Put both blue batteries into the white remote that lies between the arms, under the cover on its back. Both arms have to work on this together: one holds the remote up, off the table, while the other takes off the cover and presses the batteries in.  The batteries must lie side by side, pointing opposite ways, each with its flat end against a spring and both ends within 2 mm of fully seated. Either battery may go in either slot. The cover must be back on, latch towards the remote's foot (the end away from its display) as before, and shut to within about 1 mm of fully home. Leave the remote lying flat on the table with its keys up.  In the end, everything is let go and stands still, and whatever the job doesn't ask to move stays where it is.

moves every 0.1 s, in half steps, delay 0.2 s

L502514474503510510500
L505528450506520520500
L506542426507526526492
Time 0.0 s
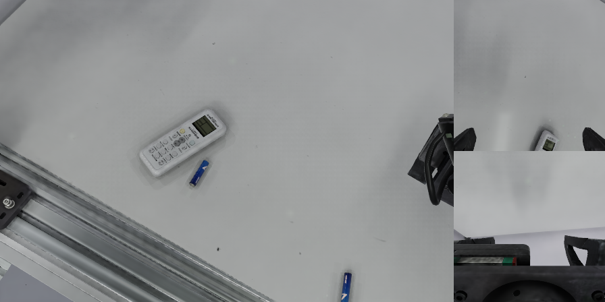C562 R569624314530568567413491549096 L475634387550579535585462464095

L501546418508528528492
L493542429509522525494
L491538432512520523495
L491534432512520523495
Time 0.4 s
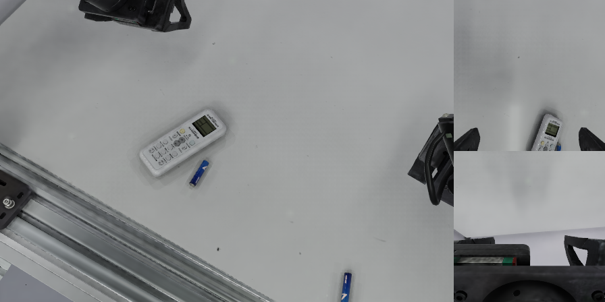C562 R569624314530568567413491549096 L478639377547583529583469454088

L491534437511518521500
L493534436511518521495
L491538437510518522495
L492540438510516522500
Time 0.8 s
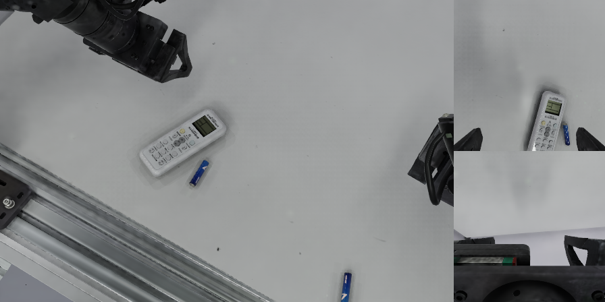C562 R569624314530568567413491549096 L479646364542587525578479441084

L491548441508514523500
L489554449506512524500
L488550457507510521500
L489542467507508517500
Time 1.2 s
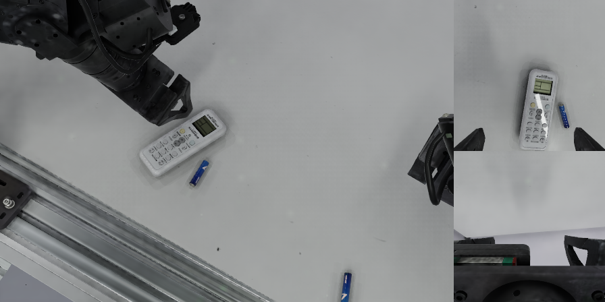C562 R569624314530568567413491549096 L480652351538590522570488430079

L491526484506502511500
L494524497505502509500
L495524503506504508500
L496528502506506511500
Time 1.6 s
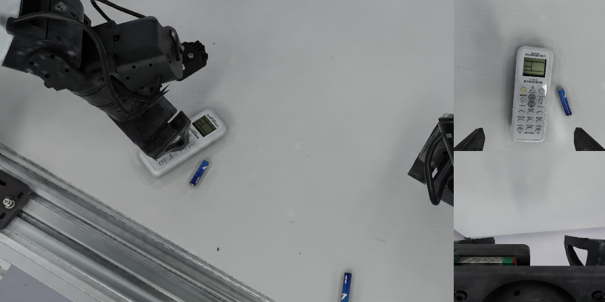C562 R569624314530568567413491549096 L480658344532593520566494425079

L496528500506508511500
L497524499506510508500
L497522499506512508500
L497522499506512508500
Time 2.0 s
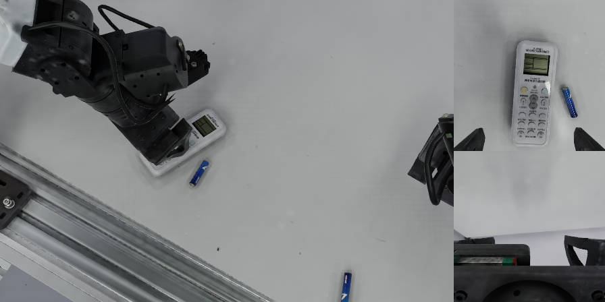C562 R569624314530568567413491549096 L479661344529594519565496424079

L497520499506512508500
L497516499506510506500
L496510500505508504500
L496506502505506504500
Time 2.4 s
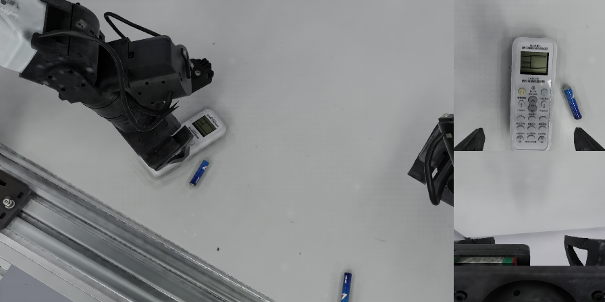C562 R569624314530568567413491549096 L479664344527594519562498422079

L496506502505504504500
L496506500505504504500
L496506500505504504500
L496504502
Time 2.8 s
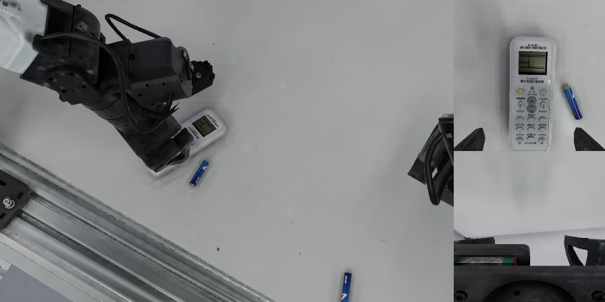C562 R569624314530568567413491549096 L480664343527594519561498421079

L496502505
L496502505
L496500505
L496500502
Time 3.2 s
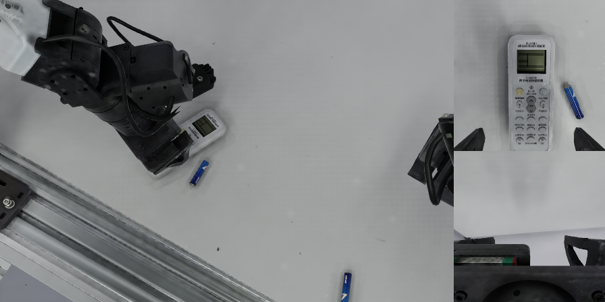C562 R569624314530568567413491549096 L479665343527594520560500420079

hold
hold
L504510500498498501493
L513520500498498501493
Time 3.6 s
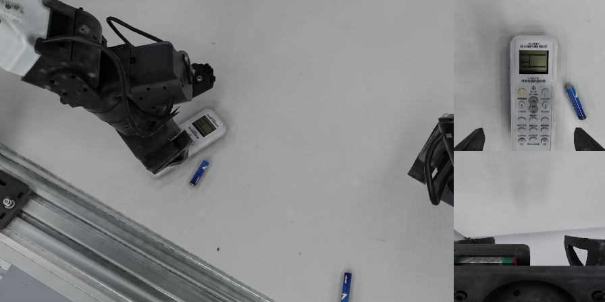C562 R569624314530568567413491549096 L479665344526594520559501420079

L513530500498498501491
L513530500498498496495
L512524501499498494500
L512518501499498494500
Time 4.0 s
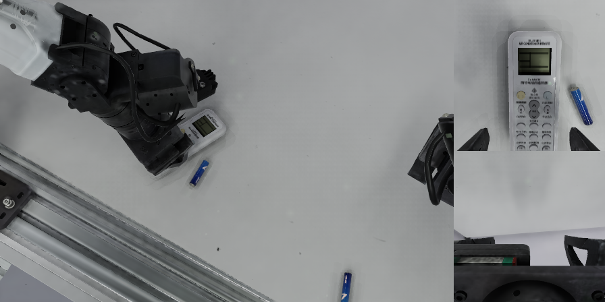C562 R569624314530568567413491549096 L479668344523595520559503420070

L513516500499498494500
L513512500499498494500
L512512501499498494494
L512512501499498494494
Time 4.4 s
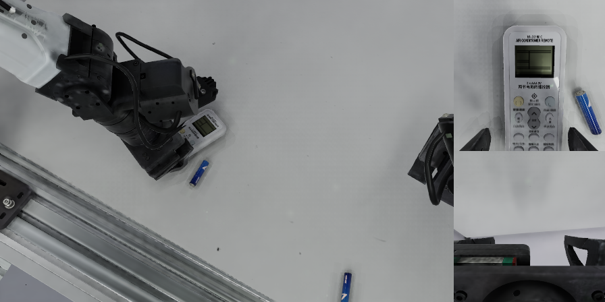C562 R569624314530568567413491549096 L479672344524595520559502420069

L510512502
L509508500
L509502500
L509498500
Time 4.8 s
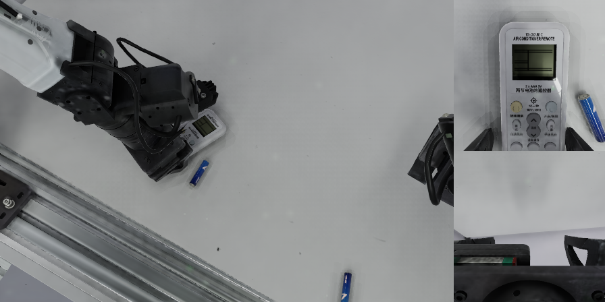C562 R569624314530568567413491549096 L480674344525595520559502420063

L507498501
L507498501
L504500500
hold
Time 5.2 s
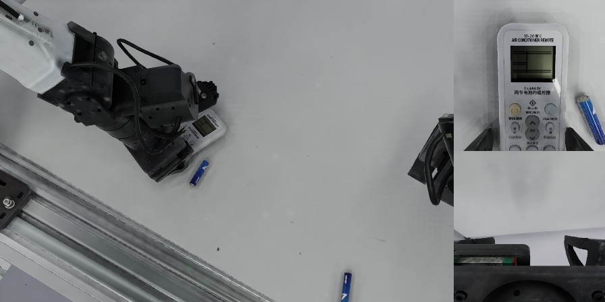C562 R569624314530568567413491549096 L480674344525595520559501420063

hold
hold
hold
L500500500498500501473
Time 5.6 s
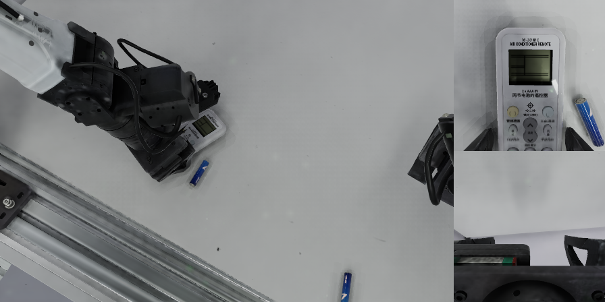C562 R569624314530568567413491549096 L481674344527594520559501420063

L500500500498500501473
L499500498498500501483
L501500497498500501488
L501500497498500501488
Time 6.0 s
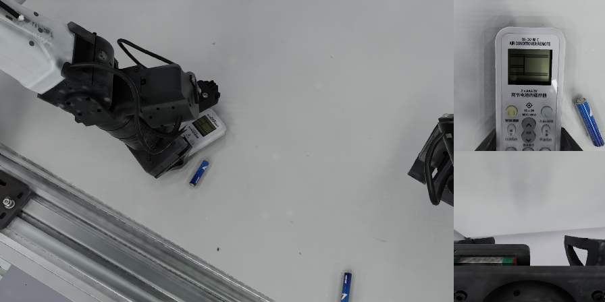C562 R569624314530568567413491549096 L481674344527594520559501420050

L501500497498500501488
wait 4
R476510506508486494490 L499482498
R450520513517472489490 L500466500
R426530519524464485484 L508448502491510505490
R417516531531462486490 L514434506486520508490
R426494540536470490493 L521430509482524505490
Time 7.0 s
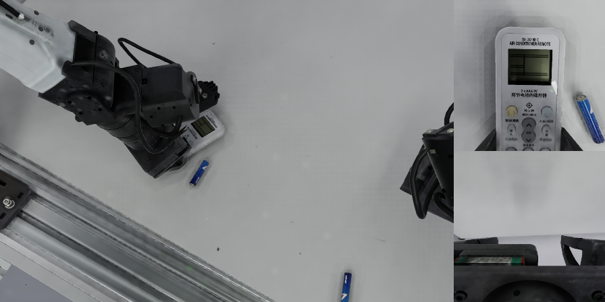C562 R565629313527568568409494542084 L480674343524595519559501419050

R424492545539474488489 L527434513480532506490
R422500544538474486490 L525444512478538510490
R425504538535476486494 L525456512479538511490
R423500539536476487490 L528464514478540510490
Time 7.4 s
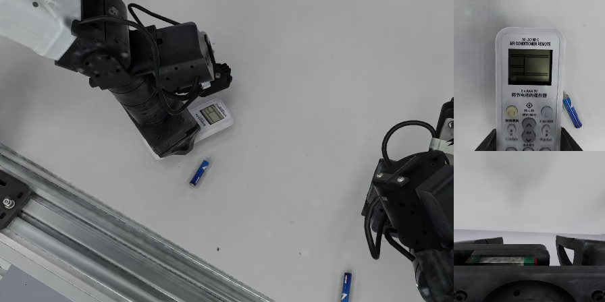C562 R553635315517559579403497524070 L484665345522597508554495416050

R422494540539476488490 L529468512475544509490
R425492538540478490493 L529468512477540508490
R421496535540478490500 L533466514473542505490
R420492536542478489500 L532466513472542503490
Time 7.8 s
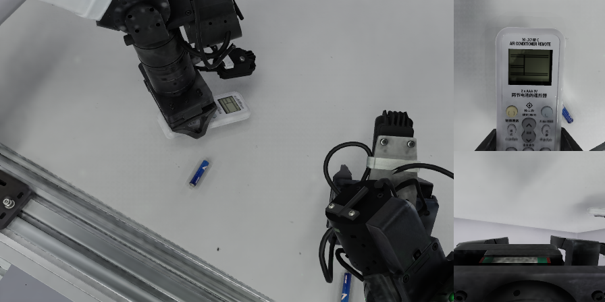C562 R542641319510550586400505508057 L489661350516599495543489410050

R423486534541480492500 L528466510472540503490
R419486532543478491500 L524468507471542502490
R419484530544478490500 L520468503470542503490
R425482529542480493500 L513468500469540501490
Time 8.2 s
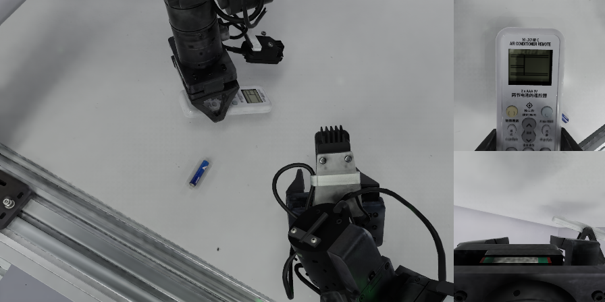C562 R530647322501539592401514496057 L496658354512598482530479407050

R426484526542482493500 L503474496480558493490
R428472527541484496500 L489478488489570483490
R428466527540484499500 L487478484495578478490
R432456525539486502500 L492478486497574474490
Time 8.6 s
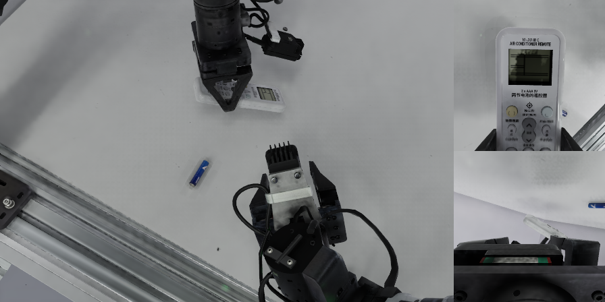C562 R520654325494529596404525486057 L500657356506595470513469406050

R442450522537488505500 L497480490499570473490
R449450518534488504500 L501480493499564473490
R456456515530488505500 L502480492498558476490
R459458513528490505500 L501480493498550479490
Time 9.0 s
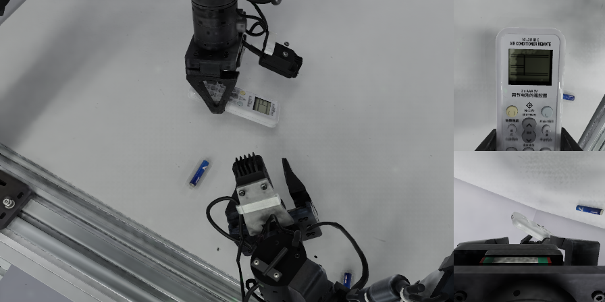C562 R513656327488518598407532483057 L499657356504595468480469407050

R461462512525490505500 L501480493499546480490
R460464510523490506500 L502480492497542481490
R462464509523488506500 L502480492497542481490
R465466507522490507500 L502480492498536483490
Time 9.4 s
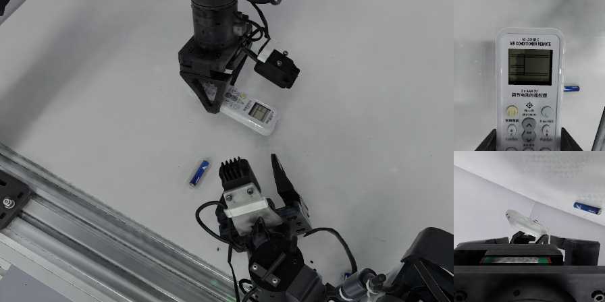C562 R510656328486511598409537483057 L499657356504595468459472413050

R470464507525490462500 L502480492498568471490
R475464504531490418500 L501480493502600461490
R477462503536490381500 L502480492503628451490
R479464502539490361500 L502480492505642445490
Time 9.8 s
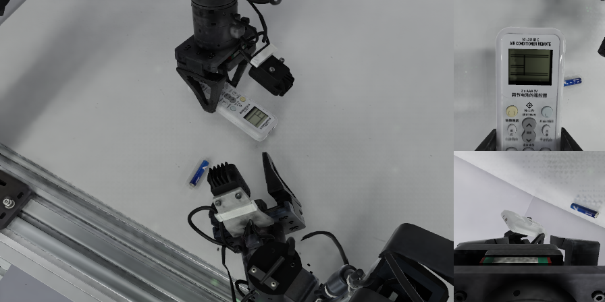C562 R507657329484507598414547482057 L499657356504595468440477424050

R480464504540490351500 L502480492502610458490
R481464503543490348500 L501480493500572470490
R481464503534492391500 L501480493497540481490
R481464503526492434500 L501480493496524488490
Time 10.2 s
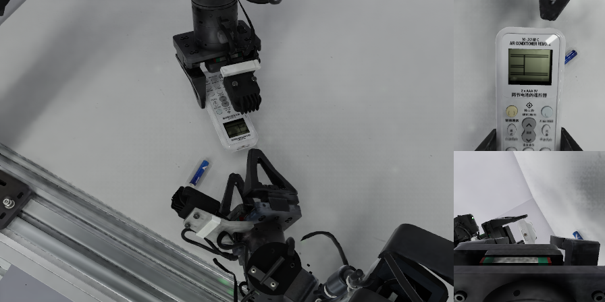C562 R507657329483507598464592487057 L499657356504595468406493467050

R482468505519494472500 L502480492495514491490
R481468503513494491500 L502480492496510493490
R482468505512496501500 L501480493496506493490
R482468505510496506500 L499484494
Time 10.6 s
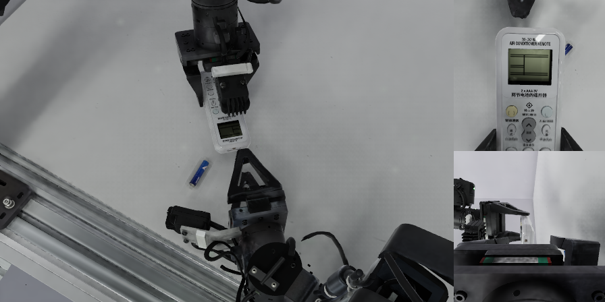C562 R507656329483507598502600494057 L499657356504595468403496478050

R484470504509496509500 L498486496
R489480501506496508500 L499488498
R495490498503498505500 L498488501
R497496499 L499488503
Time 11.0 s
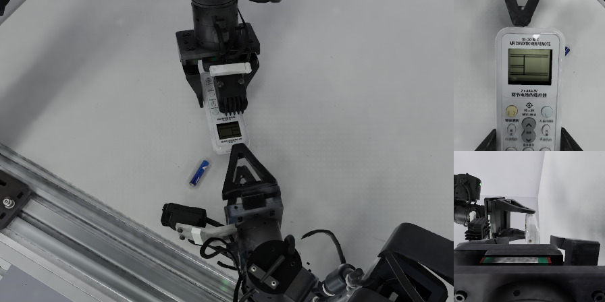C562 R505653330481503598504600498057 L499656355504594466402498481050

L499490503
L499496503
hold
L500504500
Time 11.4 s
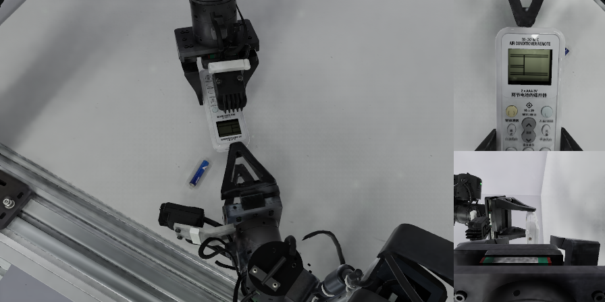C562 R505652329480501598502600499057 L499655355506594466402499481050

L500504500
L500504500
L500504500
L500504500
L500504500
L500504500
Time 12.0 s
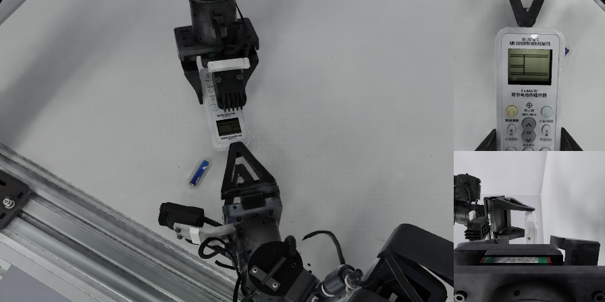C562 R505652329480501598502600499057 L499654355506594466402500481050

L500504500
R497502520 L500504500
R494500535 L500504500
R492502545 L500504500
R496512543498502496500
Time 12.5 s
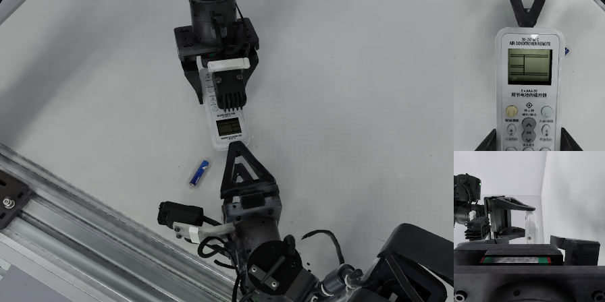C562 R504652330480501598501600499057 L499654355506594466402500481050

R505522534494502494500
R503524528494502494486
R503520523494500494486
R502518524497500495491
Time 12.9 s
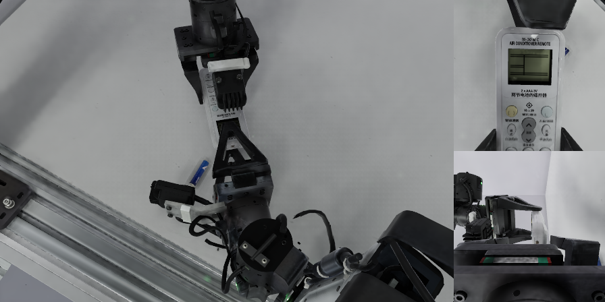C562 R502650336481499598499600501054 L499654355506594466402500481050

R503514526
R503514526
R503512523
R505514518
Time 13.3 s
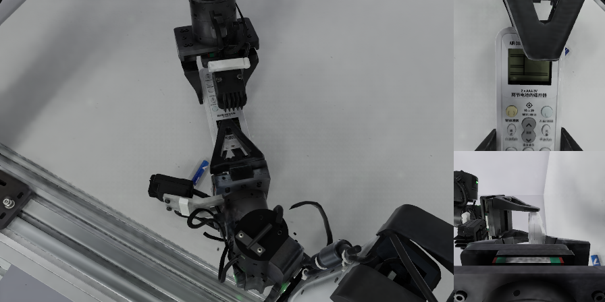C562 R501650338481500598500600500043 L499654355506594466402500480050

R504514512
R506514508
R506514508
R506514508
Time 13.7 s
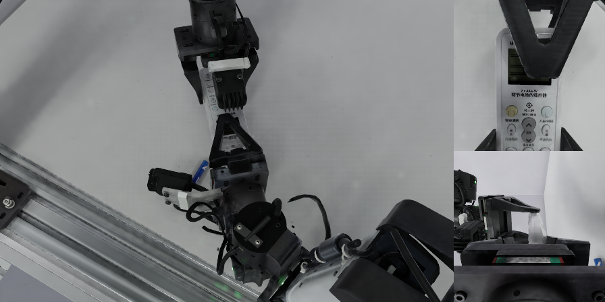C562 R501650340481500598500600500043 L499654355506594466402500480050

R508514507
R507512505
R505508504
R500504500
hold
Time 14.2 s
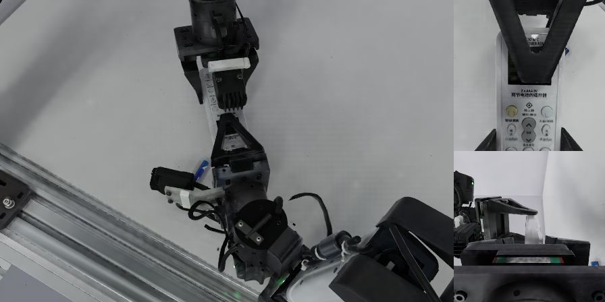C562 R502652341481501598500600499043 L499654355506594466402500480050

hold
hold
hold
R500500500500500500460
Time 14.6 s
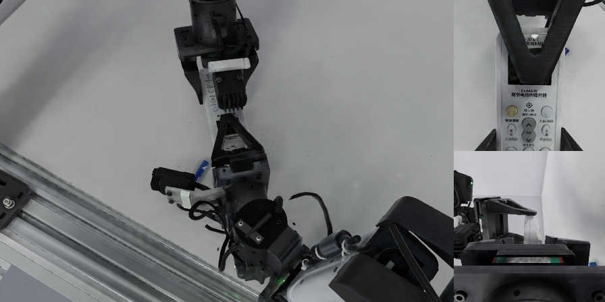C562 R502652341481501598501600499043 L499654355506594466402499480050

R500500500500500500460
R500496500501500502475
R500490500501500502479
R500492500501500502479
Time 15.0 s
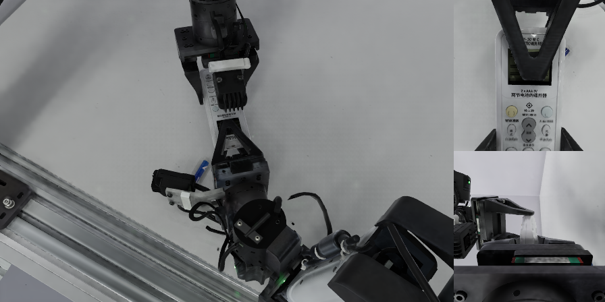C562 R502653341481502598502600498022 L499654355506594466402499480050

R500492500501500502479
R500492500
R500492500
R500492500
R500492500
R500492500
R500492500
R500492500
R500492500
R500492500
R500494500
R500492500
R500492500
R500494500
R500494500 L498500501501500502522
R500494500 L498500501501500502522
R500494500 L498500501500500500518
hold
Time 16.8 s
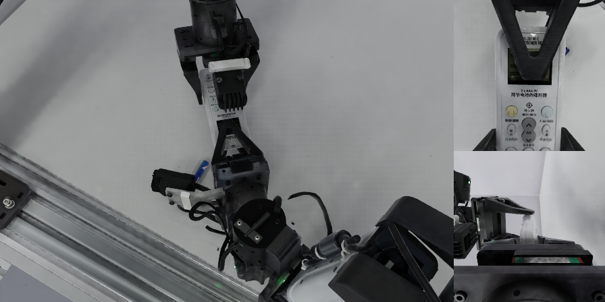C562 R502653341481502598502600498022 L499655355506594466402499480061

R501506497
R501508497 L500498496
R502506499 L500468496
R502506499 L500438496
R502506499 L501410497
R502506499 L504420498496458514500
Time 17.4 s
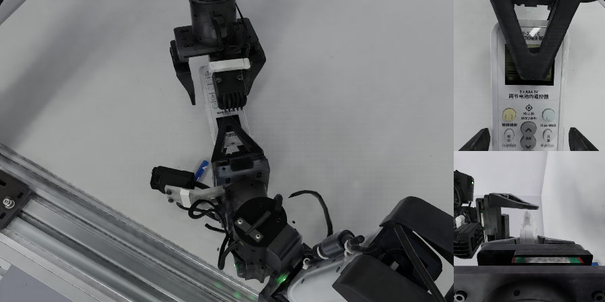C562 R502652341481502598501600499022 L499654355505594467402498480070

R501506497 L497446495492414532500
R502506499491500543490 L488476491486378546500
R502506499484500588490 L492484493485358553500
R502506499476500629490 L498480496493376533500
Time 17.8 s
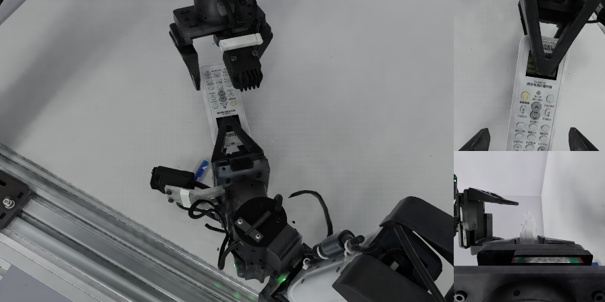C562 R502652341481502598500600498022 L500645356506594467408492461070

R501506497471500649490 L503476496499398514500
R501506497469500662490 L504470495506418499500
R502506499469500666490 L512458498513428486500
R502506499468500669490 L523452501517434477500
